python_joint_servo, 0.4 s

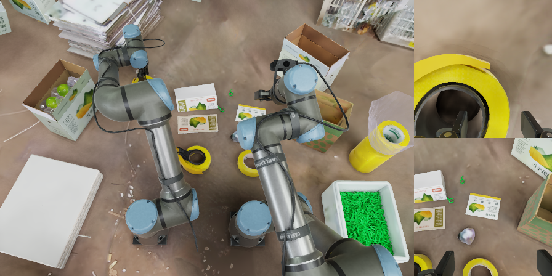R joints -74 -55 -112 -79 83 14, 371 -266 421, 46 -1 -89, 0 -100 1, 87. L joints -72 -135 -69 -67 89 -69, 761 301 54, 0 0 -100, 100 -5 0, 58. Camera -231 -43 1269, 46 1 -89, 1 -100 -1
right.servo_j([-1.289, -0.955, -1.953, -1.371, 1.457, 0.249])
right.gripper.move(0.087)
left.servo_j([-1.263, -2.359, -1.200, -1.177, 1.553, -1.208])
left.gripper.move(0.058)

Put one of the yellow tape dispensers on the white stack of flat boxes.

right.gripper.move(0.088)
left.servo_j([-1.263, -2.373, -1.209, -1.156, 1.553, -1.208])
